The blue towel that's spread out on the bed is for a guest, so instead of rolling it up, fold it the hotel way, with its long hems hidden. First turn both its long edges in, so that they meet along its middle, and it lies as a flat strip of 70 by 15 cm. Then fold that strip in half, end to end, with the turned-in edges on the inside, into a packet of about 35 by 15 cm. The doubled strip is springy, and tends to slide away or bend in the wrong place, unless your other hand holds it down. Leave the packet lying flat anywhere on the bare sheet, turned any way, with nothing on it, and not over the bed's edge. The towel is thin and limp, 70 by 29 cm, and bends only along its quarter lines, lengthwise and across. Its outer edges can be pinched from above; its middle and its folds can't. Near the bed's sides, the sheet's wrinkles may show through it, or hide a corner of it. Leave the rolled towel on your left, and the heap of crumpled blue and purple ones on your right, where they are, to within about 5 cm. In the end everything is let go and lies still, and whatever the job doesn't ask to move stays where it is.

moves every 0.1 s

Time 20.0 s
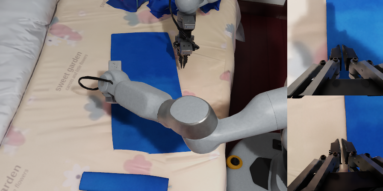C550 R549744496500596474400500498018e628636536 L479744459498582558600501502018e537651353

R491499502500499500531 L496498499500499499531
R492499503500499501512 L495499499500499500511
R492499503500498501500 L495499499
R490499502 L496499500500499499500
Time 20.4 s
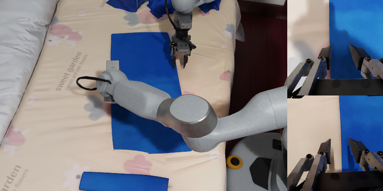C550 R546743496500596473400499496039e626636535 L478744458497582558600501504039e537651353

R494499503 L497499500
R495499503500499500500 L496499500500499500500
R494499503 L496499500
R492499502 L497499500501499500500
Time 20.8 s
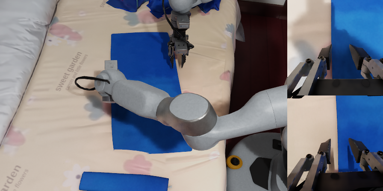C550 R544743496501596473400499495039e623636534 L477743458498582558600500504039e537651355

R493499502500499500500 L497499500
R494499502 L497500499500498500500
R496499502 L497500498
R498499502 L500500499
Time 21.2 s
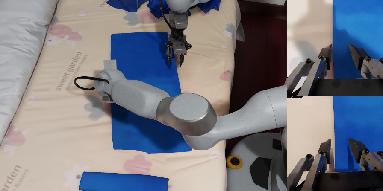C550 R542743497501596473400499494039e622636533 L476743459497581558600500506039e537651355

R499499501
R499499501
L500501498
L500501499
hold
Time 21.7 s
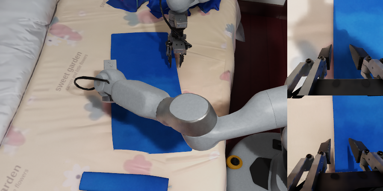C550 R541743497501596473400499494039e622636533 L476742458497581558600500506039e537651354

hold
R500502501 L500504500
R500505500 L499506500
R500506500 L499506500
R502507499 L499505500
